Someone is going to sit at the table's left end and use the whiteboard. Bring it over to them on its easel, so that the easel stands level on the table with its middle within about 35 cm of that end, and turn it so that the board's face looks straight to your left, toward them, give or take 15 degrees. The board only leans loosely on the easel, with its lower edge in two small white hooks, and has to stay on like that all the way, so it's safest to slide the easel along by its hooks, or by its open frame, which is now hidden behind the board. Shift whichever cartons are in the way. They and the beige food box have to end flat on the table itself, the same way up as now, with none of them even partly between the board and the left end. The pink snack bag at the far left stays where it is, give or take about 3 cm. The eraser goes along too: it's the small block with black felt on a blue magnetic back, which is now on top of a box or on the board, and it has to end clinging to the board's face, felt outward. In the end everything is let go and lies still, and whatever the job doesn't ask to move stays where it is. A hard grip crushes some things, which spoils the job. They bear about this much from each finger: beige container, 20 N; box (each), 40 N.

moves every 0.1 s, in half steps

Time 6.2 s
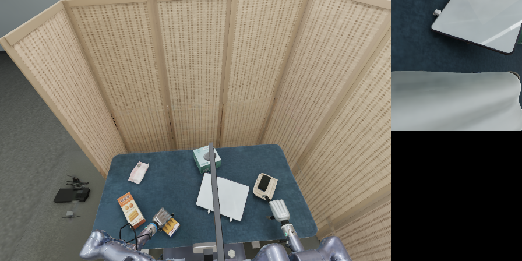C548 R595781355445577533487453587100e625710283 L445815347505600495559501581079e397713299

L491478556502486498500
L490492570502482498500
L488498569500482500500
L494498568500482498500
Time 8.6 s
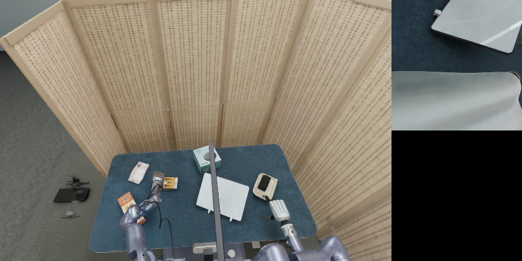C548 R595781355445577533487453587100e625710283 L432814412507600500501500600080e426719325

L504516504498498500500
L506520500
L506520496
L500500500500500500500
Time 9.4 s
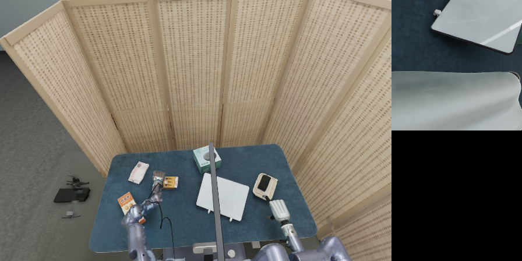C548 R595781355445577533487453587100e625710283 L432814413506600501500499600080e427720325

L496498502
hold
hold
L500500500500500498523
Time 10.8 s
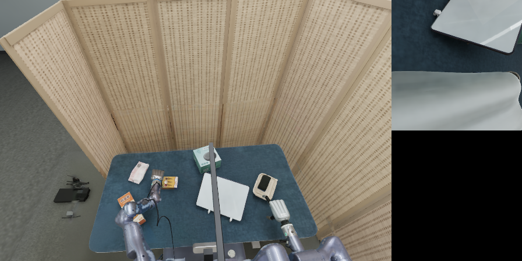C548 R595781355445577533487453587100e625710283 L432806409508600501498499600091e422712326

L489480449500490498500
L485484449502490498500
L488488437502488496500
L490490427500486496500
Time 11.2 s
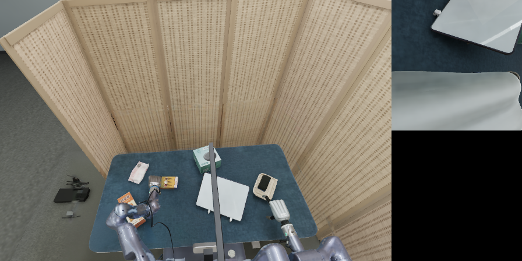C548 R595781355445577533487453587100e625710283 L430804397510599502490499599091e415708323

L492490459502490498500
L492492459502490498500
L491488441502488496500
L492490427500488496500
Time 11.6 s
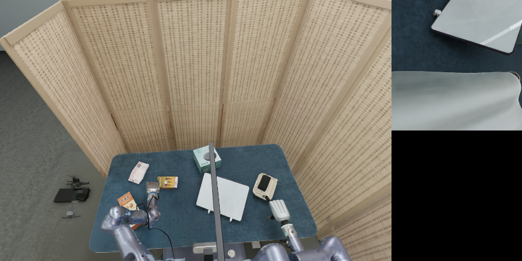C548 R595781355445577533487453587100e625710283 L429802386513599504482498598091e411707320

L490492457502492500500
L492494457502492498500
L493492440502488496500
L490492425500486496500
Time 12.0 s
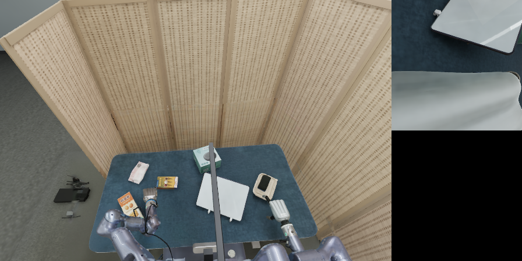C548 R595781355445577533487453587100e625710283 L427800375514599506475497597091e407708316

L493492456502492498500
L493494456502492498500
L493494442502488496500
L492498425500486496500
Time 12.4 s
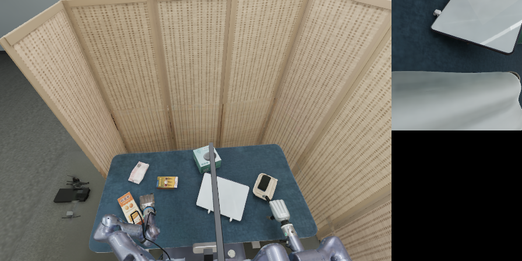C548 R595781355445577533487453587100e625710283 L425799364515598509468496595091e405711312

L495498454500492498500
L495498454500492498500
L493498440500488496500
L490502423500486494500
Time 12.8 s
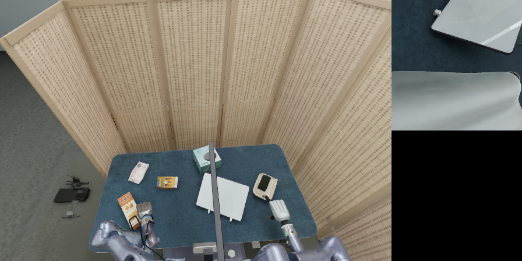C548 R595781355445577533487453587100e625710283 L423798353517598511461497592091e403715307

L495500454500492496500
L493504454500492498500
L491504441500488496500
L488508423498486494500
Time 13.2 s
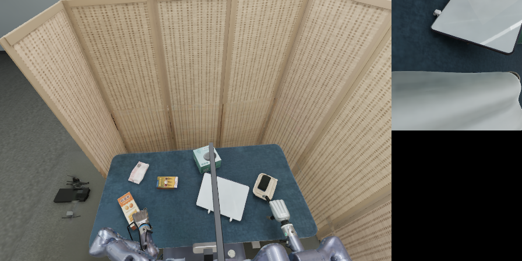C548 R595781355445577533487453587100e625710283 L421799341519598512454498589091e401720301

L495504456500492496500
L492508459500492498500
L493510456502490496500
L489514449498490496500
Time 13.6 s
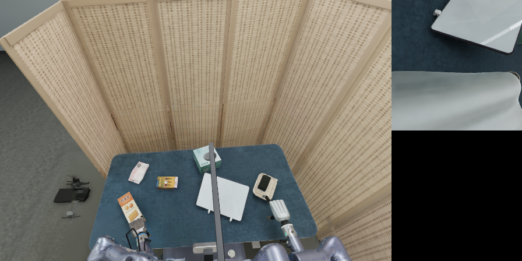C548 R595781355445577533487453587100e625710283 L419801332520597514448499585091e400724295

L490510461500492496500
L494506472500494498500e492512459
L495506476500494500500e492512459
L499506484500494496500
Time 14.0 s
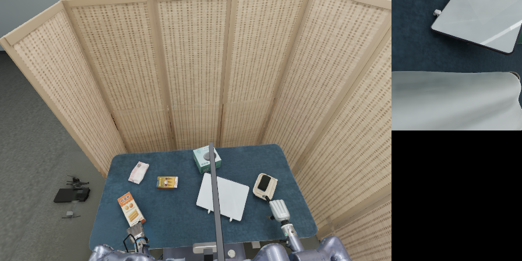C548 R595781355445577533487453587100e625710283 L418802326521597515444499583091e399726288

L497508486
L497506486500498498500
L497506486
L497506486500496500500e496506470
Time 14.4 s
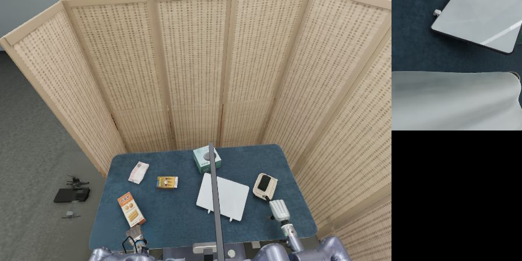C548 R595781355445577533487453587100e625710283 L417803323521597515442500582091e398726285

L497504488e496506468
L502504494
hold
hold
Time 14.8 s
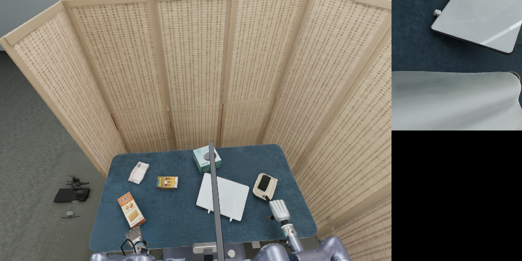C548 R595781355445577533487453587100e625710283 L416804322521597515441500581091e398727282

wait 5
L494518508
L489536515
L485544521
L484546527
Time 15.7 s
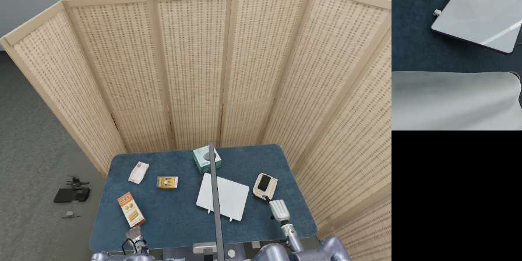C548 R595781355445577533487453587100e625710283 L414811326521597516441500581091e398728283

L478528535
L474508543
L461498554
L455498559
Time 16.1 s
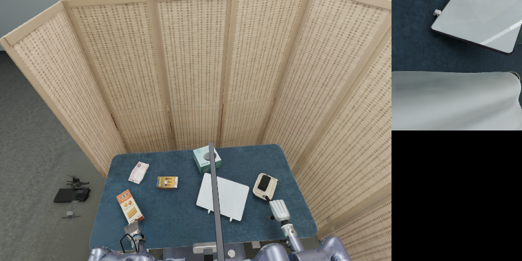C548 R595781355445577533487453587100e625710283 L408814334522596515441500581091e397724287

L467498546
L467496546
L463500552
L463496548
